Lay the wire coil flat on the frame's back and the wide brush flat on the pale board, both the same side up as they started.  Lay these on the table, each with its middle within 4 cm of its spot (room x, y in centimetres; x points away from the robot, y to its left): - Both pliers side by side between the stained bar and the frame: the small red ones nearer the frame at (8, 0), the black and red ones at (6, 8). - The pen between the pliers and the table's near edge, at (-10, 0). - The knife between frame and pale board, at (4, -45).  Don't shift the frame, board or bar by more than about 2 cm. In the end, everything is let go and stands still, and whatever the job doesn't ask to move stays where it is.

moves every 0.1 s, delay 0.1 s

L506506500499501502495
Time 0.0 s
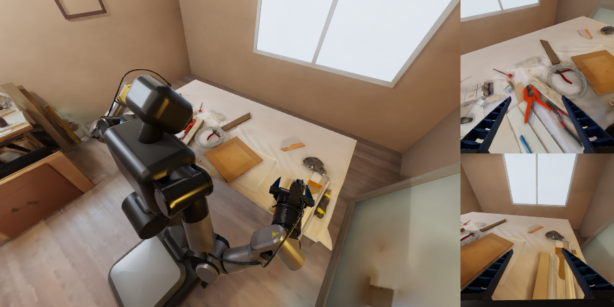C550 R565653342538524589592498462101e485673277 L416659488573559534541502409101e337649420

L512511499498502504495
L524520499497503508487e496475518
L532528499496504512490e499467528
L538539495494506516482
L544540496494506516486
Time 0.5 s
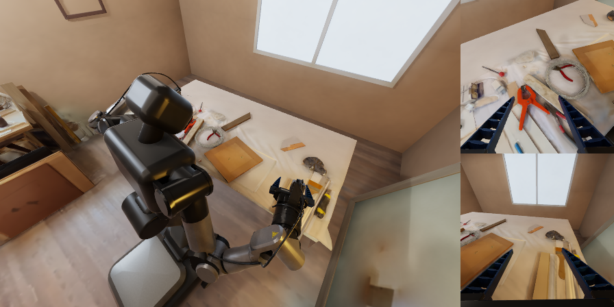C550 R565653342538524589592498462101e485673277 L427669488566570528537502407085e339642428

L545540497494507516480
L544539498494507516486
L539533499495505514484
L536527499496505512490
L527518498497504508492
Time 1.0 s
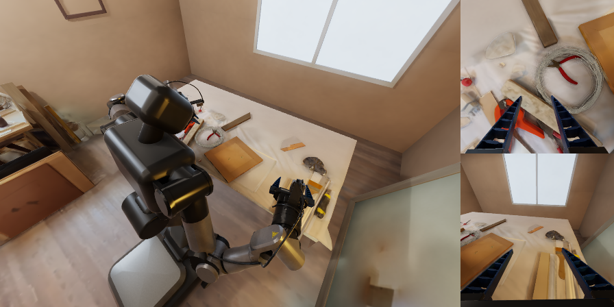C550 R565653342538524589592498462101e485673277 L447689486546588514528501404056e357633449

L519511498498503505500e525497512
L509505500e510493506
L502501500
hold
hold
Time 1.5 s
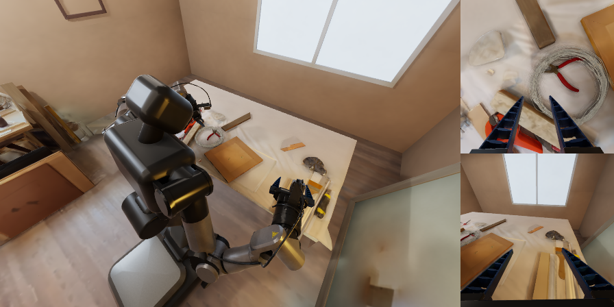C550 R565653342538524589592498462101e485673277 L453694486540591510524500403051e368634453

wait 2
L504508501
L507516502
L510525502
L511528502
L509522500
L506515500
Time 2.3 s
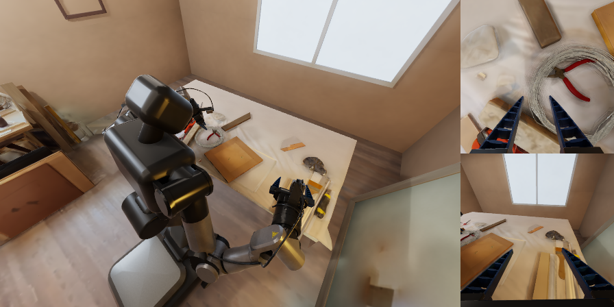C550 R565653342538524589592498462101e485673277 L457703487540591511525500403051e371639453

L504506501500500499460e502498501
L502502500500500500460e500496502
L499500501500500500463
L500500500500500500482
L499491500500500500485
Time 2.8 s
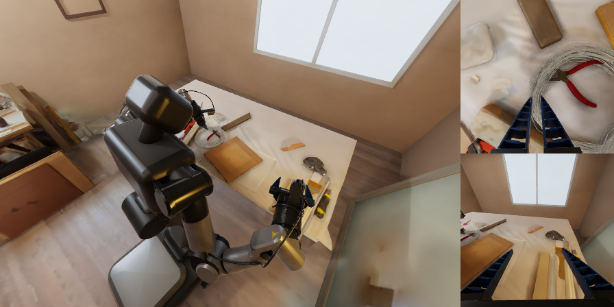C550 R565653342538524589592498462101e485673277 L459705487541591510524500403016e372639453

L499482500500500500485
L504471499500500500485
L507467497
L506478498
L502492500e498492501
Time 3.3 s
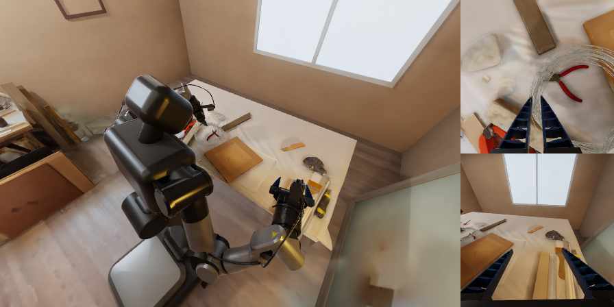C550 R565653342538524589592498462101e485673277 L459696486540591510525500403015e373635455

Le498495501
hold
hold
hold
L509499493501502499490
L516499486501503499490
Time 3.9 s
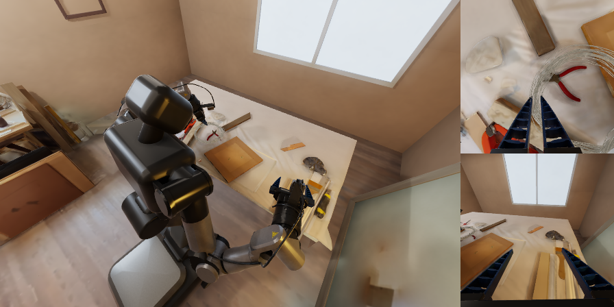C550 R565653342538524589592498462101e485673277 L459695486540591510524500403015e374634455

L530500473500506500490
L540501464499509500490
L549500456499511500490
L551500453500511500490e542502504
L554499451500511499490e546499502
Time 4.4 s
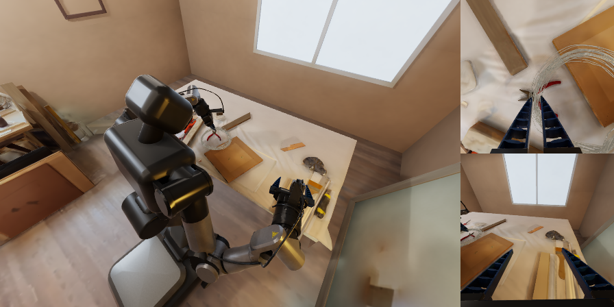C550 R565653342538524589592498462101e485673277 L477695470541591505512500401015e386637456

L553499453501512500490
L552500454501511500490
L551500453500511500490
L538511465500508500490
L525521477500505500490e524501492
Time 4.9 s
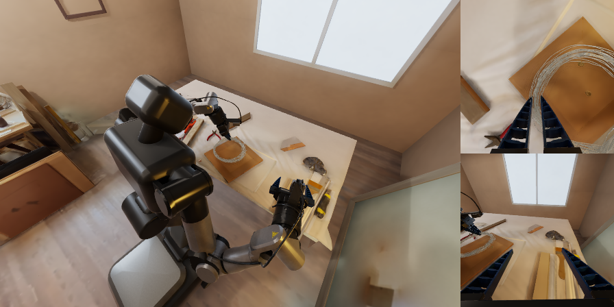C550 R565653342538524589592498462101e485673277 L505695445543590497492500400015e410639453

L510523490e510499497
L503517497
L500509500500500501527
L499505499500501500527
L500502499500501500521
